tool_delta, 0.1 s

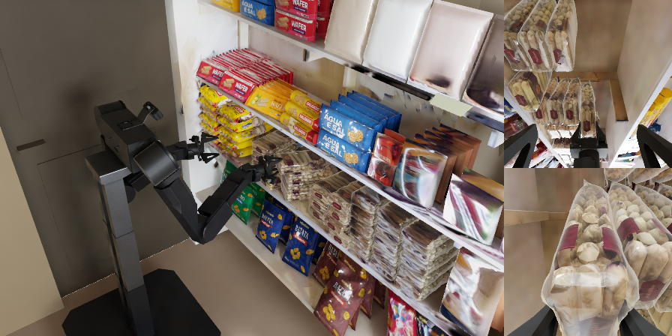R 122 1122 1668, 88 2 48, -2 100 -1, 50. L -165 1120 1815, 97 1 25, 1 -100 -1, 89. Base. Camera 1321, 0 56 83, 100 0 0

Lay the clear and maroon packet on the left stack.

R500497499501500500494 L500500500500500500499
